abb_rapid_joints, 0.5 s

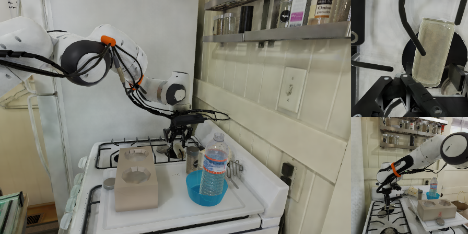R joints 12 55 13 -70 -12 123 -60, 705 268 30, -1 0 -100, -100 8 1, 54. Camera 270 -532 482, 44 84 -32, 89 -45 4
MoveAbsJ [12.1,54.8,13.0,-70.1,-12.2,122.9,-59.8], vmax, fine, tool0;
g_MoveTo 53.9;

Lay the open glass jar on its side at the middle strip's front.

MoveAbsJ [11.6,53.5,12.2,-72.8,-11.5,125.1,-54.6], vmax, fine, tool0;
g_MoveTo 54.0;
